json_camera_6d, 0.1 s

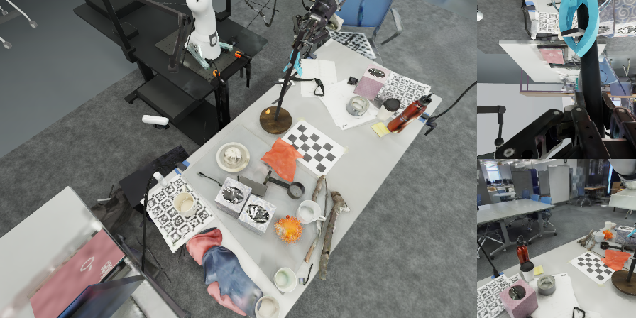R 205 -397 821, -60 79 16, 73 61 -31, 20. Camera 1028, 0 -45 -89
{"arm": {"position": [0.205, -0.397, 0.821], "rotation": [0.339, 0.066, 0.939, 0.728, 0.613, -0.306], "gripper": 0.020}}

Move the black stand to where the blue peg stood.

{"arm": {"position": [0.196, -0.391, 0.840], "rotation": [0.357, 0.065, 0.932, 0.716, 0.621, -0.318], "gripper": 0.000}}
